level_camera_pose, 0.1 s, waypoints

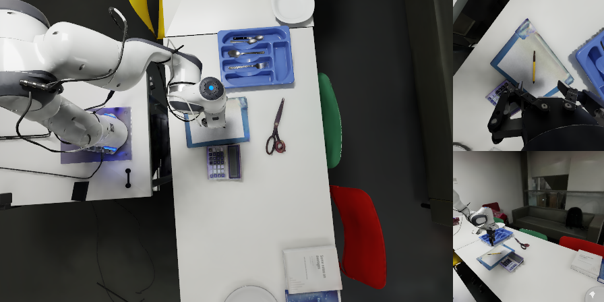R -42 1000 221, 0 100 0, 60 1 80, 87. Camera 1136, 1 100 6, 100 -1 0
R490750305500600500560501580087

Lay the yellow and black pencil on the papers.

done
